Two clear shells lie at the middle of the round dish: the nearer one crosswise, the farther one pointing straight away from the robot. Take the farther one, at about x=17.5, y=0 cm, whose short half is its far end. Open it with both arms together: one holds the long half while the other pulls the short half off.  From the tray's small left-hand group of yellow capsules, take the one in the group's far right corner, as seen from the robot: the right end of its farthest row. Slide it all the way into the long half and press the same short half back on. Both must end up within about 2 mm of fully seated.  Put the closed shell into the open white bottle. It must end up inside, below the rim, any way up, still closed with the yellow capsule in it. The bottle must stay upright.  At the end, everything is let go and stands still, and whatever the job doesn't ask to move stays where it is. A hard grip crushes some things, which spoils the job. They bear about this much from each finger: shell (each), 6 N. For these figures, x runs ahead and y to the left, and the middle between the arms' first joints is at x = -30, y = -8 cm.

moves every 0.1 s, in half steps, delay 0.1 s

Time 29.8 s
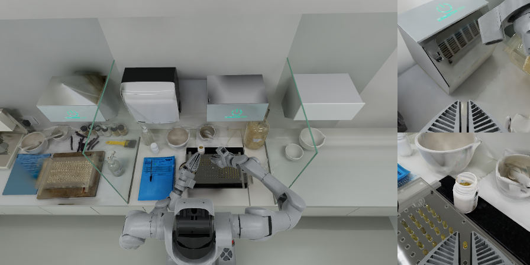C556 R510853437450571549570500571014e595782324 L490822427547467582569572490009e405800310

R500502500502500501492
R498500499502500501492
R501502498
hold
hold
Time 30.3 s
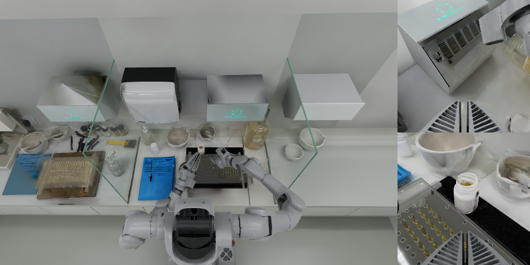C556 R510853436449570550570500571004e595782324 L490822427547467582569572490009e405800310

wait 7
R502490501
R502480501
R497456501
R495438501
R493434503498508508500
R491442499493516515500
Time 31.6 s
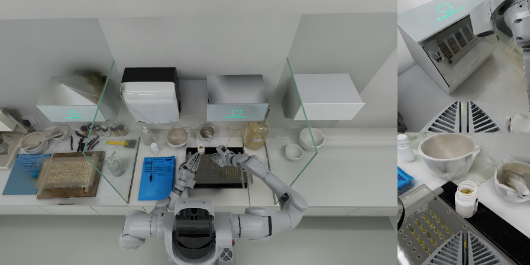C556 R510842437450570551573503568004e595782324 L490822427547467582569572490009e405800310

R488460493488520521500
R483470490484524523500
R483470490483526525500e473534484
R478468487485524526500
R475472483485524526500
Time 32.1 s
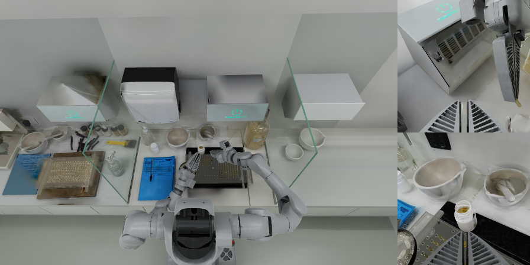C556 R508833436448566554583524551004e592785322 L490822427547467582569572490009e405800310

R479468485485526526500
R479466488485526526500
R477464491485526526500
R478462494486526527500
R480460495486526527500
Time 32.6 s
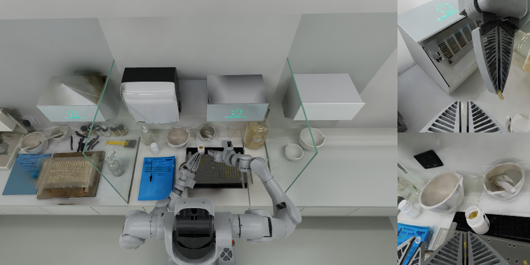C556 R505825434447563557584547526004e586792317 L490822427547467582569572490009e405800310

R481462493486526527500
R481460493486526527500
R481460493486528527500
R483460494486528527500
R478468494487522525500e491508483
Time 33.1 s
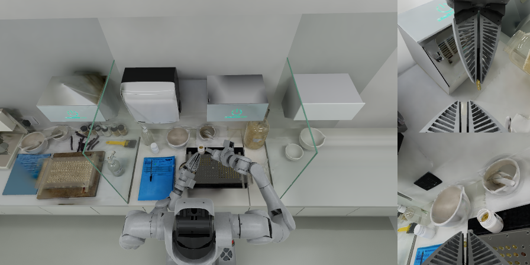C556 R502816432449559562576565500004e580797312 L490822427547467582569572490009e405800310

R478478494488518521500e503500488
R484494495494512510500
R483500497
R485506498e520490502
R488502500e531482507
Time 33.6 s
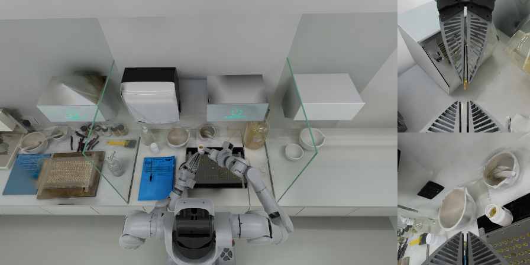C556 R497816431449558564569571490004e579798310 L490822427547467582569572490009e405800310

R495498504
R489496503
R489496503
R492494505e522486511
R492496505e528482512
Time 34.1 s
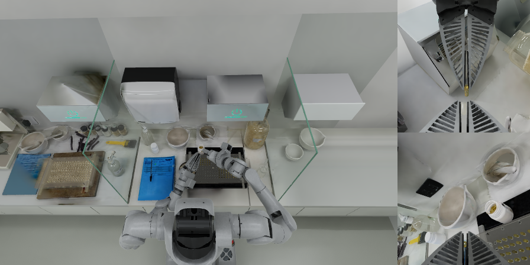C556 R496817430449558564569571490004e583796310 L490822427547467582569572490009e405800310

R497492505
R496490502
R495492501
R495492501
R495492501
R496494502
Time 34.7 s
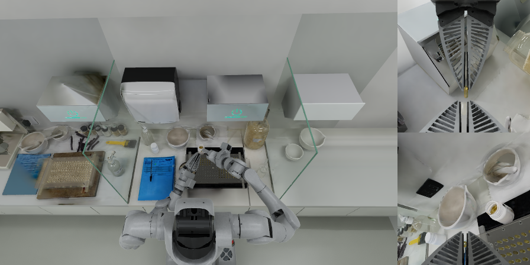C556 R496817431449558564569571490004e585794311 L490822427547467582569572490009e405800310

R497496501
hold
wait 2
R495504497498498499500
R491508495497496501500
R494508499
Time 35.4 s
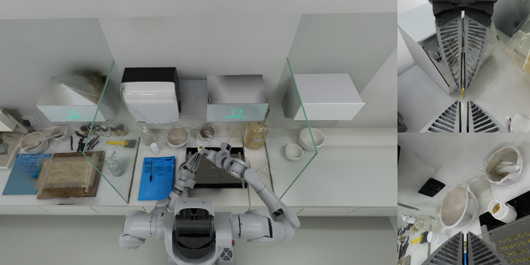C556 R495817430448558563569572491004e586794311 L490822427547467582569572490009e405800310

R494506499e518486509
R494504499e521484508
R504502505
R500504504
R498506503
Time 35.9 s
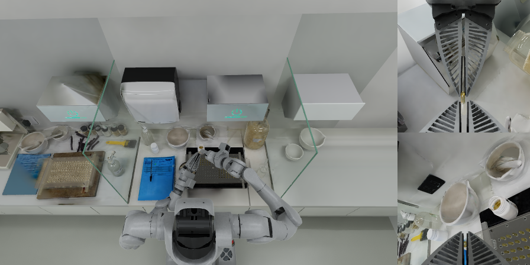C556 R493818430447558562569572491004e588792313 L490822428547467582569572490009e405800310

R497506505e509492508
R495506504e513490510
R501500505501500498514
R502498504501500498514
R502500504500500500508
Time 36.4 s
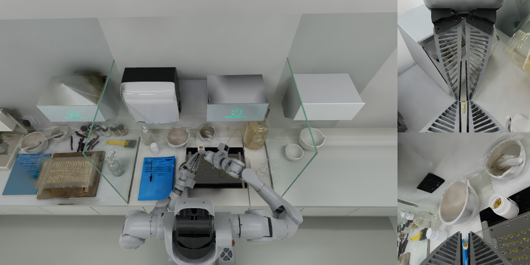C556 R492819430447558562569572491016e589791314 L490822428547467582569572490009e405800310

hold
hold
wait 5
R506494501
R511488502
R523486500
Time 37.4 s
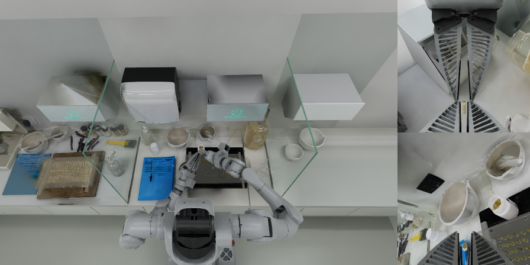C556 R493818431447558562569572491016e591789314 L490822428547467582569572490009e405800310

R533488496502498497500
R527506490508488486500e542462500
R517520487512478479500e543458507
R522526490515474474505
R525532489516472473505
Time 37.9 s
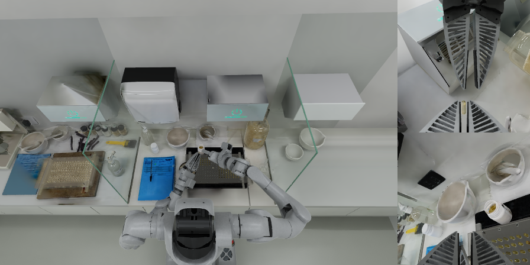C556 R499819429446559560577564505018e598783314 L490822428547467582569572490009e405800310

R523538486516472473500
R523538486515474474500
R523536486515474474495
R523536486515474474495
R521536485515474474500
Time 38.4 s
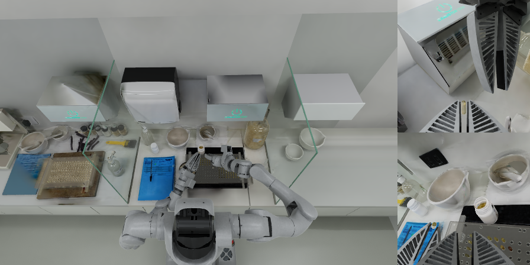C556 R504827426446563556584543533015e603777315 L490822428547467582569572490009e405800310

R521536485514474476500
R520534486514472476500
R522534487515472474500
R522534487515474474500
R520532486515474474500e503498495
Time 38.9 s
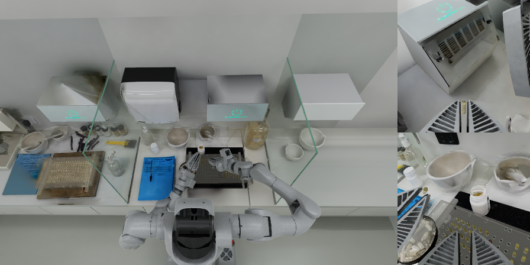C556 R509837422448568552579516559015e606773315 L490822428547467582569572490009e405800310

R515528486514474476500e499500497
R509528485514474476500
R506534487509482485500
R506530494503492495500
R507530497
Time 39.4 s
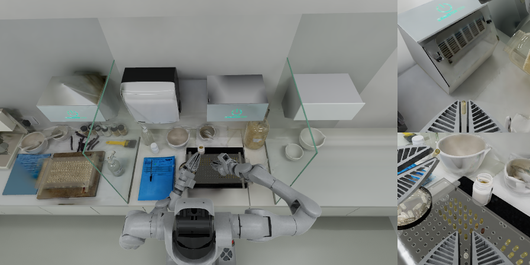C556 R512844420449570550571501571015e606773314 L490822428547467582569572490009e405800310

R503526495
R500522496e490518489
R498520496e489518491
R497522493
R496518495
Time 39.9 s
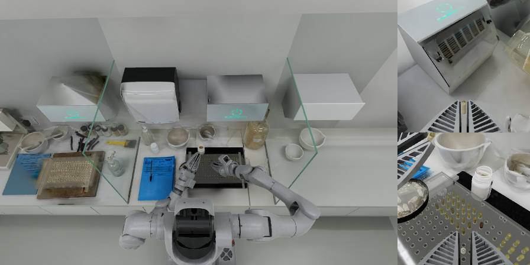C556 R512848420449570550571501571015e605775312 L490822428547467582569572490009e405800310

R497512498
R498512496
R498512496
R496514495
R495508497
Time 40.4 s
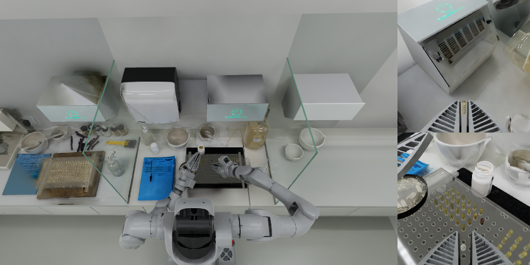C556 R512850420449570550571501571015e605776312 L490822428547467582569572490009e405800310

R495506497
R497504498
R499504497
hold
hold
hold
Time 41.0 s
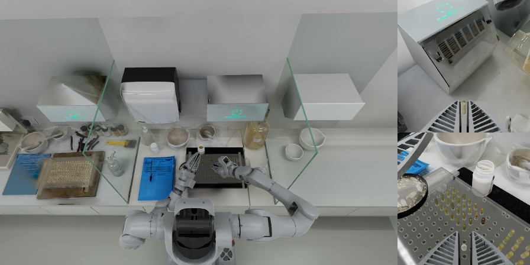C556 R512851419449570550571501571015e604776312 L490822428547467582569572490009e405800310

hold
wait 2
R500506500
R500510500
R498508499
R497508501
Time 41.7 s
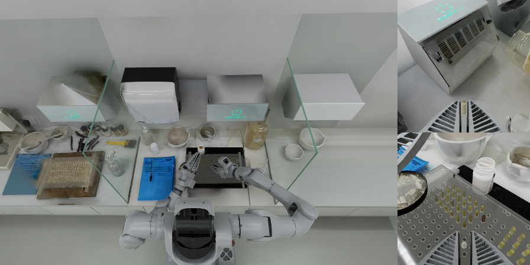C556 R512852419449570550570501571015e604777311 L490822428547467582569572490009e405800310

R497508501
R497506501
R497504501
R498504499
hold
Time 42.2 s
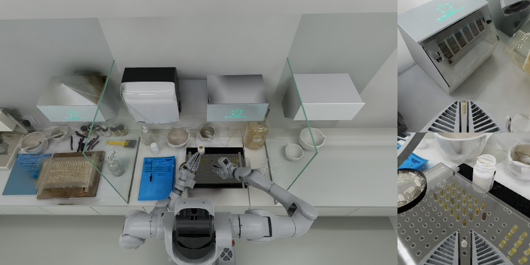C556 R512854419449570550570501571015e604777311 L490822428547467582569572490009e405800310

hold
R497500501501500498494
R497500501501500498494
hold
hold
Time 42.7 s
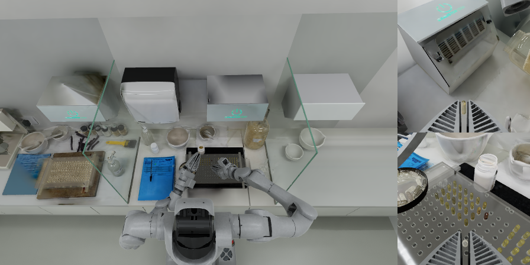C556 R512854419449570550570500571009e603778311 L490822428547467582569572490009e405800310

hold
hold
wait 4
R500492500
R500482500
R501458503
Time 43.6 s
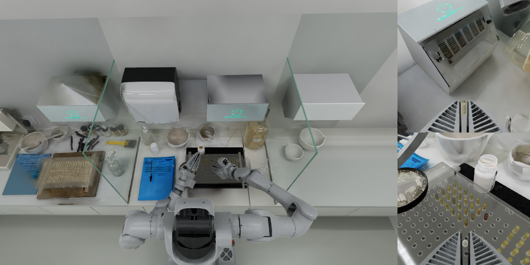C556 R511853419450571550570500571009e604777312 L490822428547467582569572490009e405800310

R500440504
R496440507496508507500
R492448509492516514500
R489460510490522520500
R485470505486524524500e484526488
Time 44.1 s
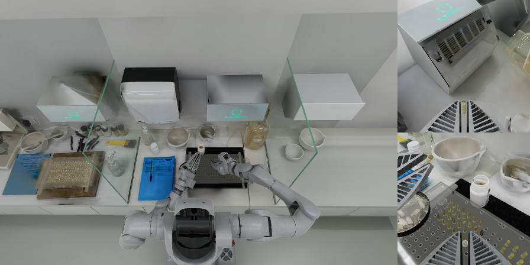C556 R510839421449569552577509564009e604776313 L490822428547467582569572490009e405800310

R483470506485526526500e478532487
R481474505485528526500
R481472505485528526500
R480466509486528527500
R481466512487528525500
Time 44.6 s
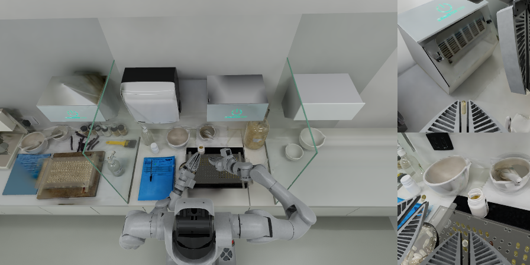C556 R507831424448564556585533542009e599782311 L490822428547467582569572490009e405800310

R479464511487528525500
R478462513486528527500
R480462514486526527500
R480462514486528527500
R483462513486528527500
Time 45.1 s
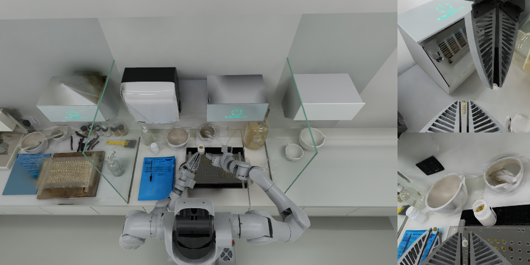C556 R502822427449560562583554516009e593789310 L490822428547467582569572490009e405800310

R481462512486528527500
R483462513486528527500
R478470510488524523500
R479482508490520520500
R483492501494510513500e499500502
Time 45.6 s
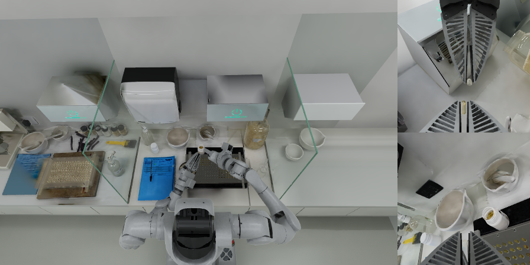C556 R498815431452557567572569493009e585794309 L490822428547467582569572490009e405800310

R487502499497504505500e516490505
R492506502
R492504502
R496504502
R495504501e513490506
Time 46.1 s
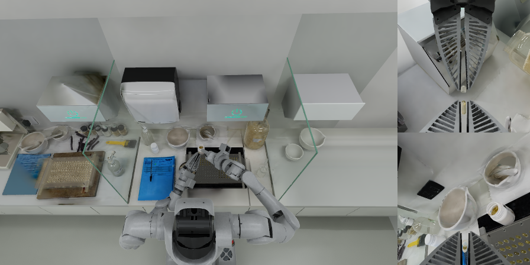C556 R495816430452557566571570491009e585794309 L490822428547467582569572490009e405800310

R493506503e516488508
R499500506
R498500503
R498502503
Re510492503
